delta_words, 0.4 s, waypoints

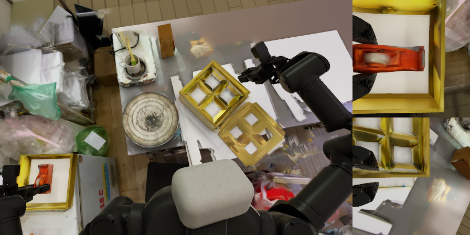R 315 898 423, -32 88 34, 72 0 69, 22. L -634 1002 -92, 0 99 17, 100 0 3, 47. Camera 1102, 0 97 23, 100 0 0

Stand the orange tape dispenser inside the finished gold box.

R right 0 close 1 L right 1 down 26 tipaway 0 close 45
